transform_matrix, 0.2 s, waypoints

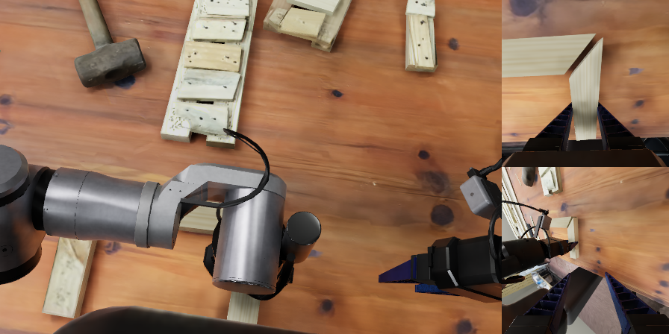R 247 -211 177, -2 59 -81, 0 -81 -59, 68. L 246 -15 25, -1 0 -100, -3 -100 0, 45. Camera 141 -32 863, 32 4 -95, 13 -99 0
right matrix: 1.000 0.002 -0.019 0.247 0.013 -0.807 0.590 -0.211 -0.014 -0.591 -0.807 0.177; gripper: 0.068
left matrix: 0.999 -0.033 -0.005 0.246 -0.033 -0.999 0.000 -0.015 -0.005 0.001 -1.000 0.025; gripper: 0.045

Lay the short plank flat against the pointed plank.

right gripper: 0.069
left matrix: 0.999 -0.033 -0.005 0.249 -0.033 -0.999 0.000 -0.011 -0.005 0.000 -1.000 0.023; gripper: 0.000
